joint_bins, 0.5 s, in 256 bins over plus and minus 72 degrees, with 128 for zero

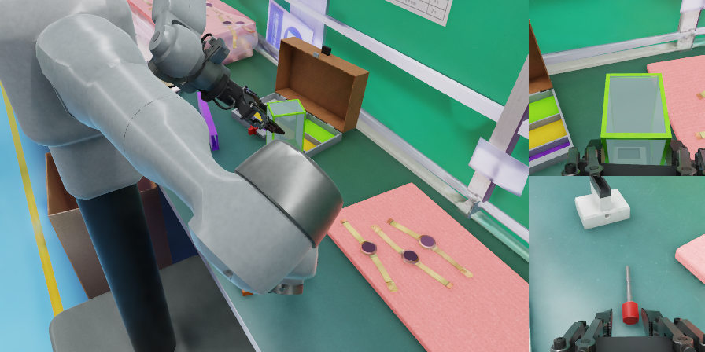R joints 36 8 -129 111 53 11 -5, 321 -234 14, 40 58 -71, 82 -57 0, 32. L joints -30 -75 83 -129 -121 -17 -86, 380 -69 227, 71 -21 -67, -28 -96 1, 58. Camera -64 -776 793, 38 65 -66, 87 -50 0

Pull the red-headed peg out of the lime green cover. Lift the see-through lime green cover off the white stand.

138 108 132 133 118 114 113 92 122 139 128 135 125 148 153 122
